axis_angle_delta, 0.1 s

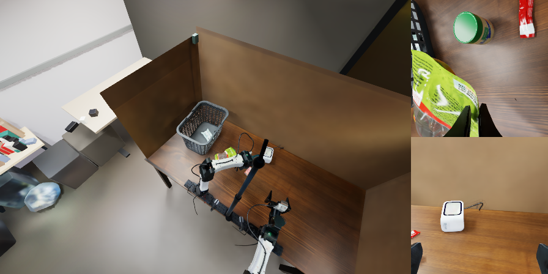R 243 -217 203, 99 17 1, 17 -99 -2, 104. L 298 136 229, 39 39 -83, -24 -83 -50, 8. Camera -250 27 1274, 46 33 -82, 58 -82 0

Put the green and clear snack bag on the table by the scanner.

right position: 0.0 0.0 0.0
left position: -2.8 -1.2 -8.5; rotation: -0.57 0.43 0.70 13.8; gripper: 0.0
